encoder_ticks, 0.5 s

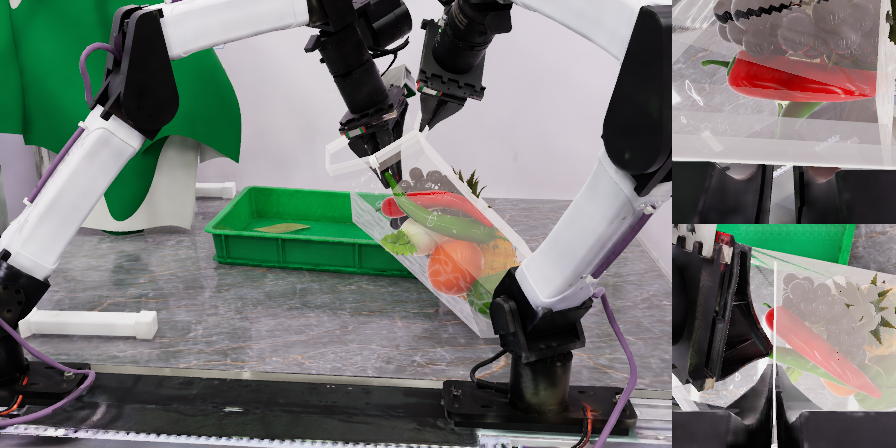R joints 29 57 72 -58 7 28, 225 -181 279, 69 26 -67, 9 -96 -27, 1. L joints -56 131 141 -76 10 -43, 238 -138 201, 8 -44 -90, -28 -87 40, 10. Camera -733 -149 489, 93 8 -35, 9 -100 0
2380,2696,2870,1385,2131,2368,1,1416,3542,3655,1188,2162,1561,10

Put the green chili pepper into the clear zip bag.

2376,2701,2877,1366,2125,2361,0,1416,3548,3641,1199,2114,1562,5
